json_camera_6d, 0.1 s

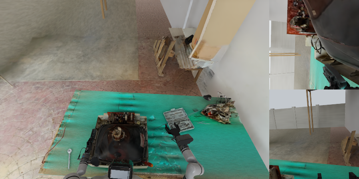R 272 270 1026, -22 -53 82, 98 -13 18, 62. L -363 426 1137, -3 -45 89, 1 89 45, 22. Camera 1310, 2 -65 -76
{"right": {"position": [0.272, 0.270, 1.026], "rotation": [-0.012, -0.838, -0.546, 0.976, -0.130, 0.177], "gripper": 0.062}, "left": {"position": [-0.363, 0.426, 1.137], "rotation": [0.999, -0.026, 0.026, 0.011, 0.892, 0.452], "gripper": 0.022}}

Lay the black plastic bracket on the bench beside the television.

{"right": {"position": [0.272, 0.270, 1.026], "rotation": [-0.012, -0.838, -0.546, 0.976, -0.130, 0.177], "gripper": 0.062}, "left": {"position": [-0.399, 0.411, 1.125], "rotation": [1.000, -0.012, 0.017, 0.003, 0.880, 0.476], "gripper": 0.000}}
